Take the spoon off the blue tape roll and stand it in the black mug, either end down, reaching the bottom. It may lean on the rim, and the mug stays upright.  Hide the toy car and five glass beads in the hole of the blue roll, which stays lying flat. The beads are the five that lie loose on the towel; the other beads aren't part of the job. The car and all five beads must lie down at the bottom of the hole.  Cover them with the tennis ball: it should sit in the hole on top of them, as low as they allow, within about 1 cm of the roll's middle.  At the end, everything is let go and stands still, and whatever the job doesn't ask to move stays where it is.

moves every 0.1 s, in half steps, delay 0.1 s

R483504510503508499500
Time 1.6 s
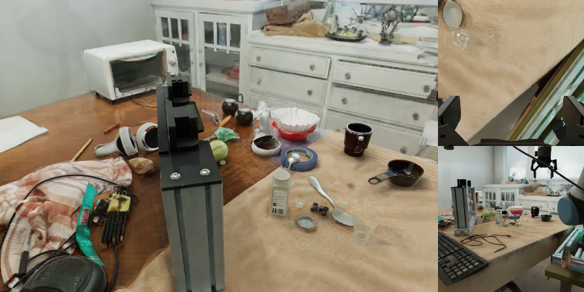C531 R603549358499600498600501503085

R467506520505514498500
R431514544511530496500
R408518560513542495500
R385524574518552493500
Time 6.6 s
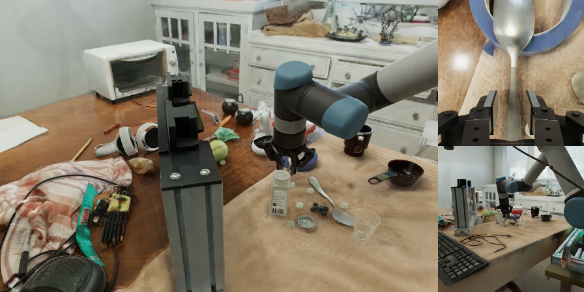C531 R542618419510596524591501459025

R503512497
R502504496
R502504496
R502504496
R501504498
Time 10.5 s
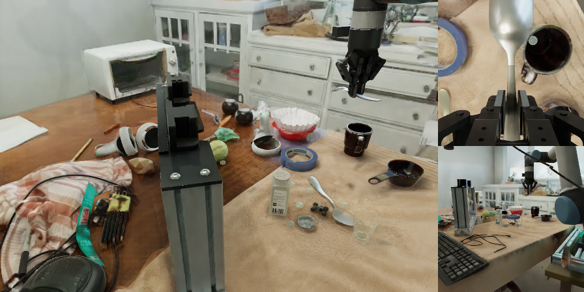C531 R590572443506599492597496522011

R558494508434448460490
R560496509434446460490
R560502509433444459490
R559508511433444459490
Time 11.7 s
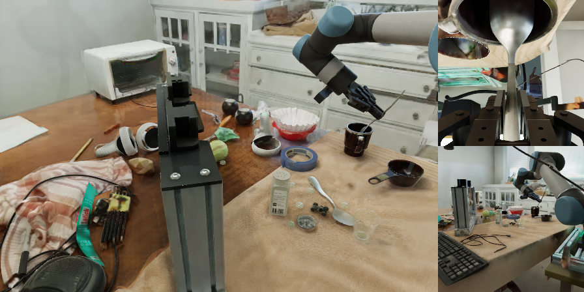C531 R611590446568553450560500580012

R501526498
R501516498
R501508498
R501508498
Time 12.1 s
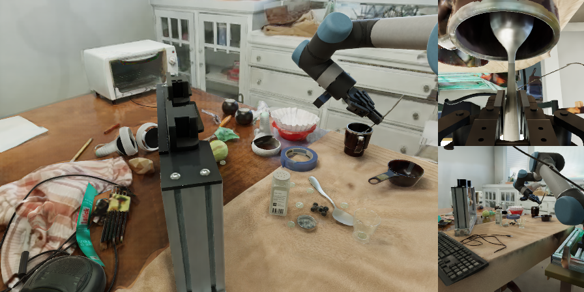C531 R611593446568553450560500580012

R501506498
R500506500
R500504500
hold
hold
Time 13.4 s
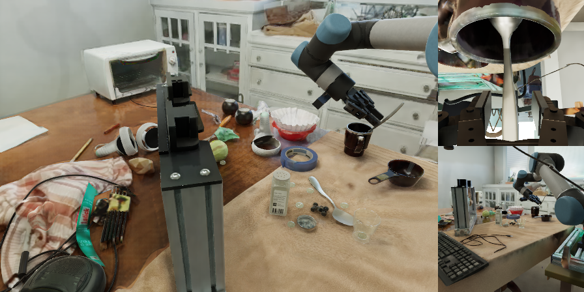C531 R610593447568553450559500580035

R412466507508498512500
R400490458518498528500
R405516419525498537500
R414536382529498543500
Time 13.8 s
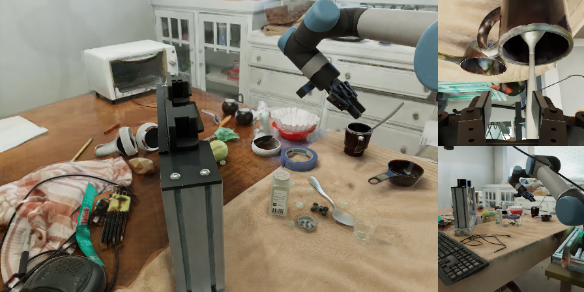C531 R595589445563563455559500581035

R413532385529498543500
R414532383529498543500
R413530385529496543500
R414530383530496542500
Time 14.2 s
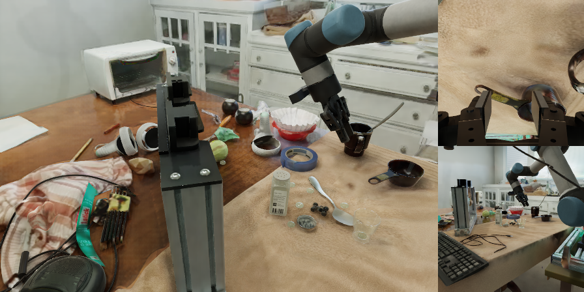C531 R580596423543585469557501582035

R416530384529496543500
R416530384529498543500
R417528387529498543500
R427526402526498535500
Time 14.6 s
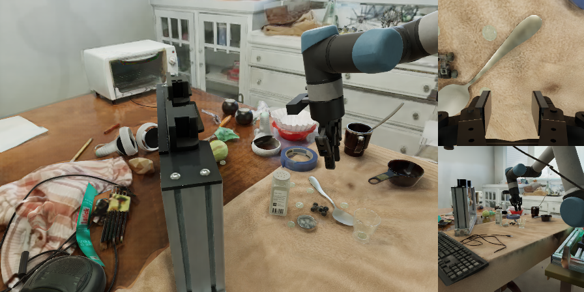C531 R565603402519597486556501583035

R438522418522498529500
R458520447515498520500
R474518465509498515500
R489510486504500506500
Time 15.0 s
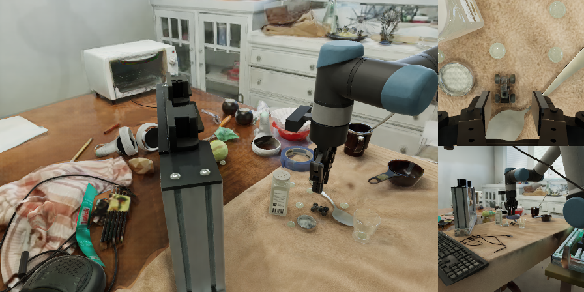C531 R554608388501600500554500584035

R496502494
R498496499
hold
hold
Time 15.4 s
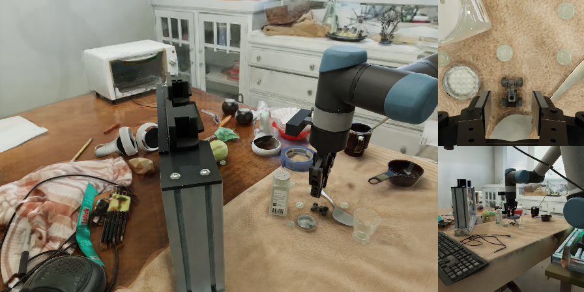C531 R554609387500600500555500584035

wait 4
R499520502
R499542502
R502558501
R503560499
R503550499
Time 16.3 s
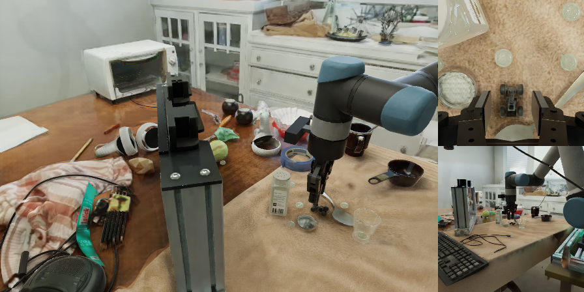C531 R553615388500600501555500584035

R501540498
R501522498
R501514498
R503508499
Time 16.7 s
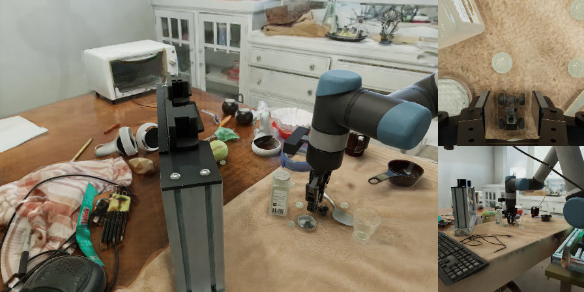C531 R553620388500600501555500584035

R503508499
R501504498
hold
hold
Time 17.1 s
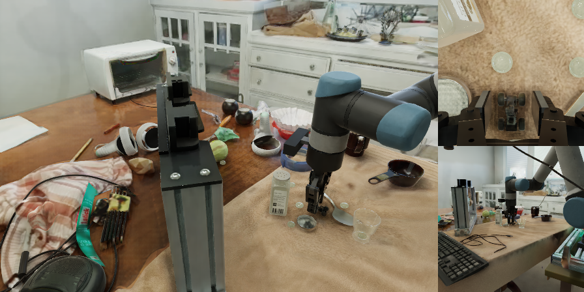C531 R553621388500600500555500584035

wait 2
R500500500500502500465
R500500500500502500465
R500498500500502500467
R501494498500500500479
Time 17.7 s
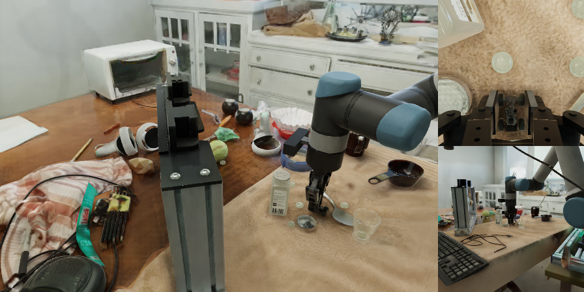C531 R553621388500600500555500583022

R501478507500496500478
R501460513500492500478
R497448557500470500490
R494446593502452501490
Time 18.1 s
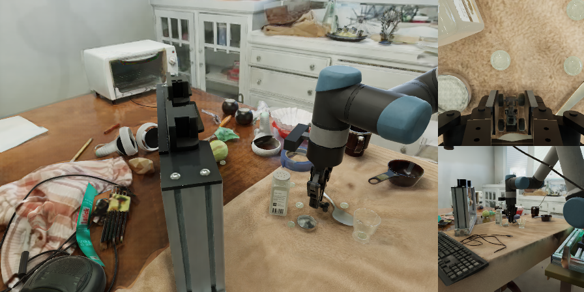C531 R554617389501600500552500585022

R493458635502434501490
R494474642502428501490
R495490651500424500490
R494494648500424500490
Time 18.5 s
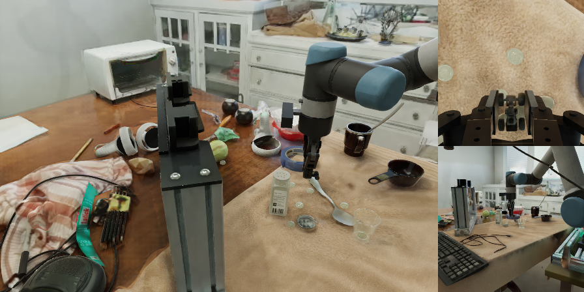C531 R552611411500600500515500599022

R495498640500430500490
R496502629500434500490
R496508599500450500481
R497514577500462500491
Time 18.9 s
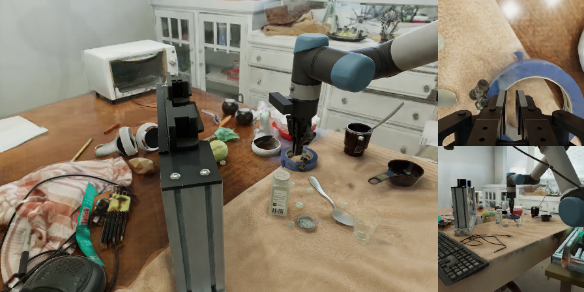C531 R551612438500600500467500595001

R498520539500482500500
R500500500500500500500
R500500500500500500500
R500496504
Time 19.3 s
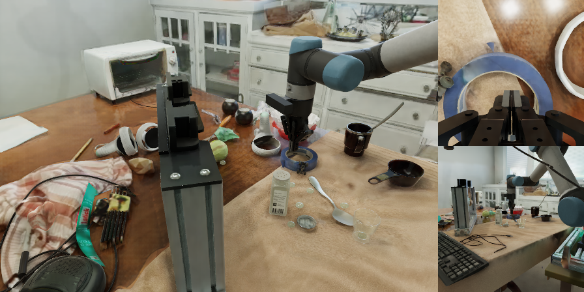C531 R551613441500600500463501593001

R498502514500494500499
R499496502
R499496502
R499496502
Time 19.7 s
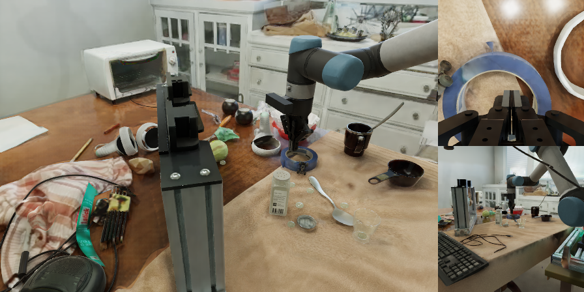C531 R551614442500600499460501592001

R499496502
R501486492506490496534
R503474479510478491534
R505466454524454480534
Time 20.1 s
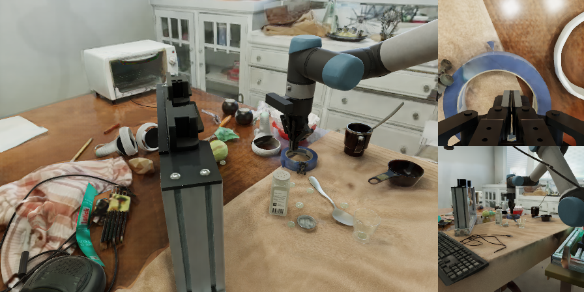C531 R551612441502600502455499589016

R506466437532438472520
R507470424539424465508
R507472424539422465500
R506476431536428468500
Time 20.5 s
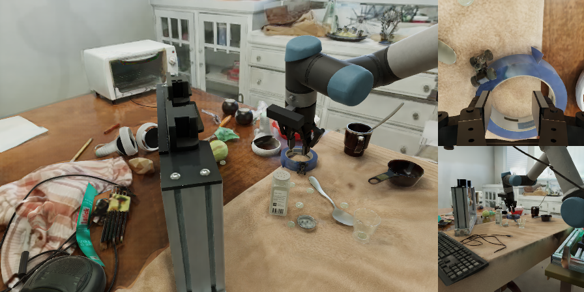C531 R552608430514596523426495567036

R505480439532438472500
R504488462521458481500
R503496477514472489500
R503498493506488496500
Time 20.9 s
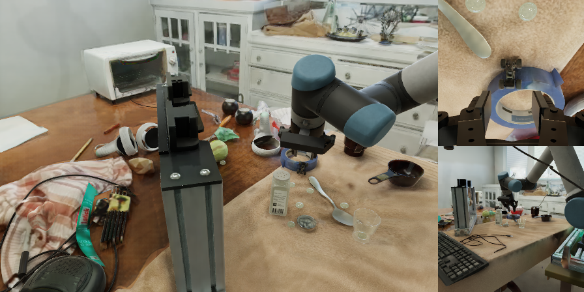C531 R553606421516587546406499535036

R502498496503494499500
R500494500
R500494500
R500494500
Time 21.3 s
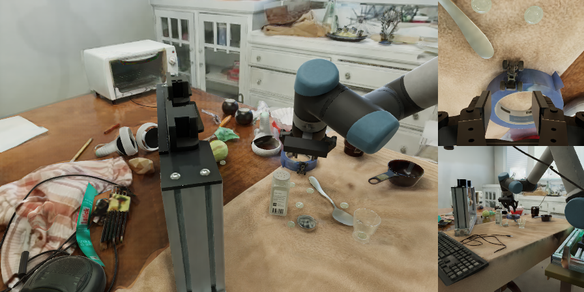C531 R554606420516587547405500532036

R500494500
hold
hold
hold
hold
